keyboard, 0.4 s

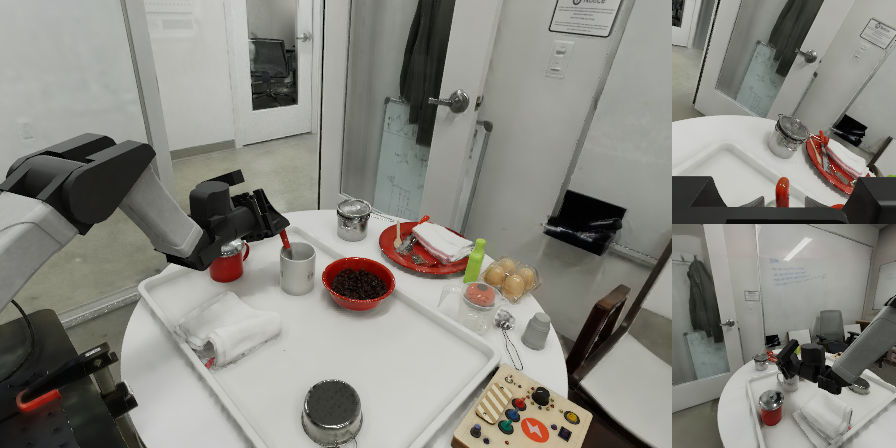R -109 439 757, 50 9 86, 80 -44 -41, 39. Camera 590, 2 49 87, 100 -4 0

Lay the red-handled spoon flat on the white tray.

> d2 f1 w4 i1
